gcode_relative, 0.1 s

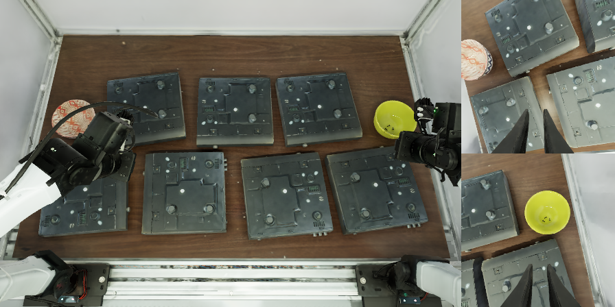R 312 -416 122, 49 -4 -87, -13 -99 -3, 19. L 267 262 137, 41 0 -91, -26 -96 -12, 19. Camera -1 6 861, 36 0 -93, 0 -100 0

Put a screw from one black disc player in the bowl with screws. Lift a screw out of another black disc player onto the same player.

T1 G91 G1 X-1.0 Y-0.8 Z-4.8 A0.0 B1.8 C0.6 S18.0
T2 G91 G1 X0.1 Y-8.7 Z-9.8 A0.0 B1.6 C-2.3 S17.9
